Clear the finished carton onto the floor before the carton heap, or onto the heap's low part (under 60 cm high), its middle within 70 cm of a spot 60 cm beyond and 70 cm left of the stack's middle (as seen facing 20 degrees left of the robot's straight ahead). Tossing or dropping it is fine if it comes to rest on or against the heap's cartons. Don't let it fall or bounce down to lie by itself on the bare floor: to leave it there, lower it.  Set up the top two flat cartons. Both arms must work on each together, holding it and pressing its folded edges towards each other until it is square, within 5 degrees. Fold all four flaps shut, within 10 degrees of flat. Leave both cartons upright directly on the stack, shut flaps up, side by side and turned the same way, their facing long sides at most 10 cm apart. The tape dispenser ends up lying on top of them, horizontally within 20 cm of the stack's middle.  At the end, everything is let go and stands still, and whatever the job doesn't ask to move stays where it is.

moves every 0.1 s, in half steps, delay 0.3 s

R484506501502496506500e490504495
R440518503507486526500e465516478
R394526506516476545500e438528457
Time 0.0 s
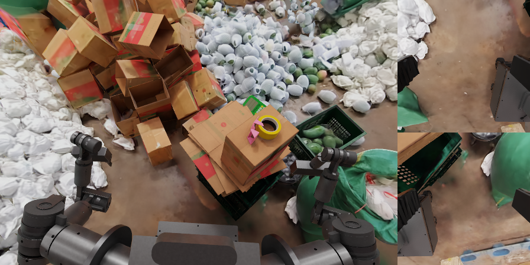C561 R639807350500600500600500494096e642790295 L369803365500600501600500495096e364789315

R364524501523474559500e417534438
R357512494528480567500e406534423
R377498489530492566500e405526415
R409490487527502559500e413518417
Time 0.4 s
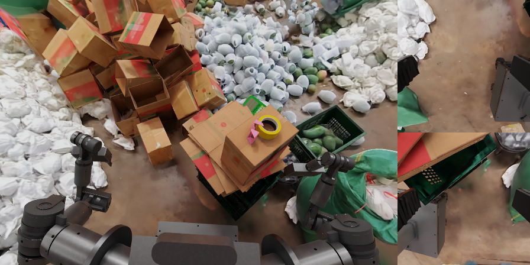C561 R618811352468594511595530512096e632795287 L369803365500600501600500495096e364789315

R441488489520506545500e432508432
R469492492511506525500e460504458
R490498495502504508500e485502483
R500502496
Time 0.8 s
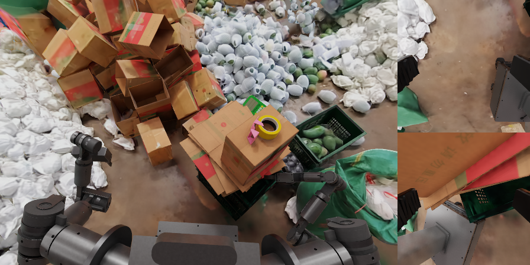C561 R597809351432567528573564525096e615799273 L369803365500600501600500495096e364789315

hold
hold
hold
R492504504500500502460
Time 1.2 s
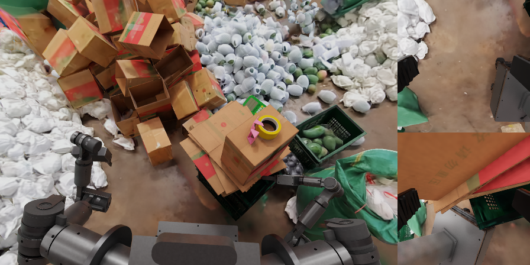C561 R596808350430564530571566524096e611799269 L369803365500600501600500495096e364789315

R484506509500500500460
R482506509500500500460
R483506511500500500460
R483508511500500500461
R482506509500498500474
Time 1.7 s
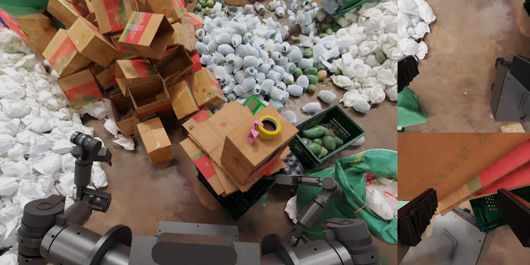C561 R593809351430564530571566524040e610799269 L369803365500600501600500495096e364789315

R482506509e502500498
R483508511e502502496
R487506513
R489500519
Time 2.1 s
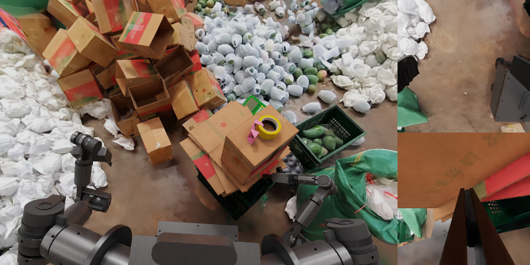C561 R589811354430564530571566525000e608799270 L369803365500600501600500495096e364789315

R489498523
R489500525
R489500525
R500500500
